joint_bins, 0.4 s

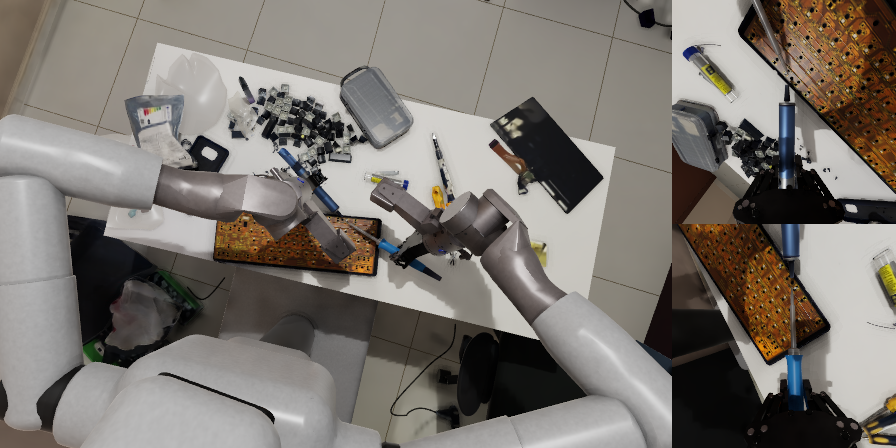R joints 105 59 -131 -109 66 49 39, 293 -201 69, -23 30 -93, 84 -42 -35, 19. L joints -95 19 114 -108 -11 49 -49, 389 4 81, 30 -6 -95, -74 61 -27, 19. Camera 238 -92 1024, 9 3 -100, 23 -97 -1

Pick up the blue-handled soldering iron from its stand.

124 131 130 132 120 128 136 0 131 125 128 132 128 128 129 0
